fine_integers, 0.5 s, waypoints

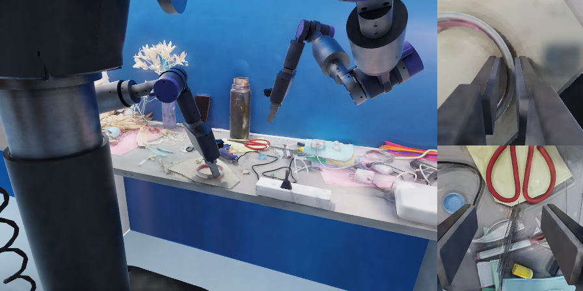R 648 -229 137, 8 26 -96, 100 -2 8, 46. L 354 -122 27, 24 -25 -94, -73 -68 -1, 10. Camera -386 -418 426, 87 33 -36, 36 -93 0
64762,-22926,13669,-21158,-21052,-3673,4564,35384,-12243,2738,27208,-11790,4943,986

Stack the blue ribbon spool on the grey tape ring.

64477,-22338,13477,-21150,-20954,-3656,4526,35432,-12243,4371,27209,-11790,4943,3219
